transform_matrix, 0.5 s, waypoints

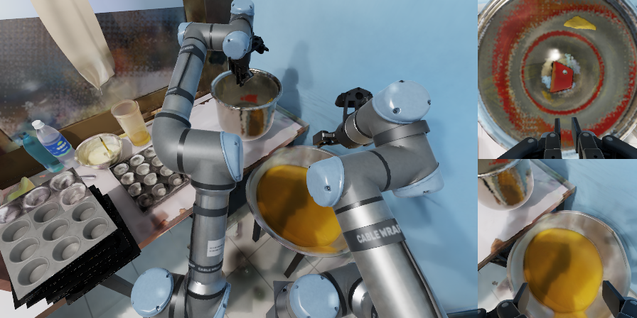R 372 -287 415, 49 -1 -87, -1 -100 1, 88. L 780 10 367, 20 3 -98, -70 -69 -16, 17. Camera -106 -22 911, 64 3 -77, 4 -100 0
right matrix: 0.871 -0.007 0.490 0.372 -0.001 -1.000 -0.012 -0.287 0.491 0.010 -0.871 0.415; gripper: 0.088
left matrix: 0.682 -0.704 0.199 0.780 -0.722 -0.691 0.030 0.010 0.116 -0.164 -0.980 0.367; gripper: 0.017

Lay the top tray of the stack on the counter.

left matrix: 0.931 -0.361 -0.053 0.705 -0.338 -0.908 0.245 0.143 -0.137 -0.210 -0.968 0.325
